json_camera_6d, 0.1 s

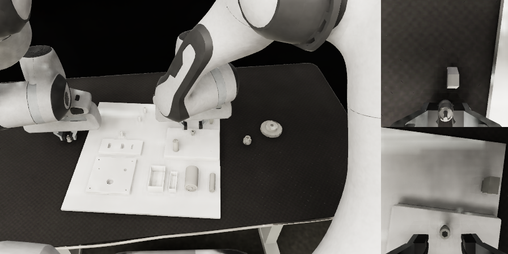R 7 -5 925, -1 69 73, 100 -5 6, 33. L -347 26 945, -1 69 72, 100 -4 6, 13. Camera 726, 0 -69 -73
{"right": {"position": [0.007, -0.005, 0.925], "rotation": [-0.077, -0.724, 0.685, 0.997, -0.053, 0.057], "gripper": 0.033}, "left": {"position": [-0.347, 0.026, 0.945], "rotation": [-0.071, -0.723, 0.688, 0.997, -0.045, 0.055], "gripper": 0.013}}

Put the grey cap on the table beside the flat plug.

{"right": {"position": [0.007, -0.005, 0.925], "rotation": [-0.078, -0.725, 0.685, 0.997, -0.053, 0.057], "gripper": 0.033}, "left": {"position": [-0.347, 0.027, 0.947], "rotation": [-0.075, -0.722, 0.687, 0.997, -0.051, 0.055], "gripper": 0.000}}
